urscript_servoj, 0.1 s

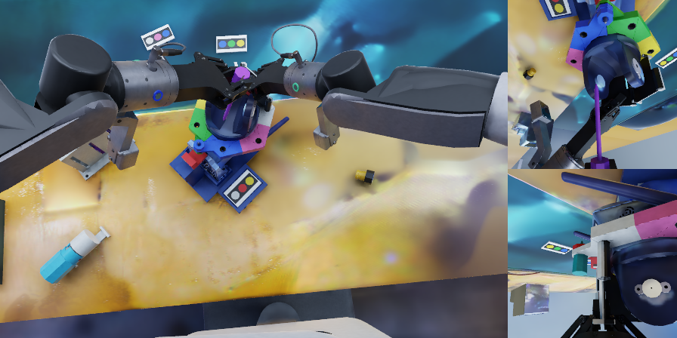R joints 95 39 -117 -99 -71 -17 15, 508 -3 173, 49 54 -68, -65 75 13, 3. L joints -118 48 119 -110 77 -32 4, 439 17 304, 34 -63 -69, 86 50 -3, 23. Camera 151 -13 854, 25 3 -97, -9 -99 -6
servoj([1.6530, 0.6789, -2.0445, -1.7357, -1.2438, -0.2960, 0.2622]) # right
rq_move(245) # right
servoj([-2.0590, 0.8336, 2.0732, -1.9244, 1.3410, -0.5559, 0.0759]) # left
rq_move(173) # left

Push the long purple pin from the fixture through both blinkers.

rq_move(255) # right
servoj([-1.9882, 0.8283, 2.0351, -1.8474, 1.3990, -0.4643, 0.1182]) # left
rq_move(255) # left
